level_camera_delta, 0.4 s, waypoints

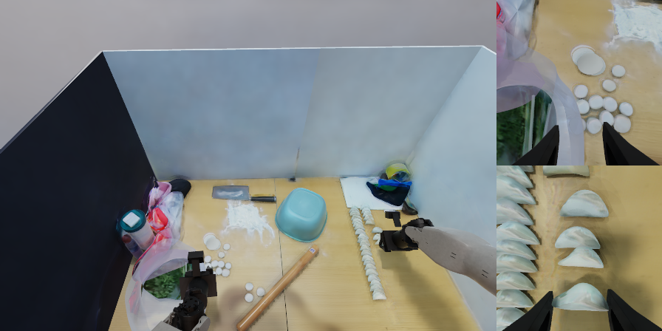R 521 881 416, -1 96 27, 100 1 0, 45. L -151 801 292, -7 64 76, 100 0 9, 36. Base. Camera 927, 0 73 68, 100 0 0

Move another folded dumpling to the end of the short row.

R501512504499500500499 L500500500500500500501 B500500500
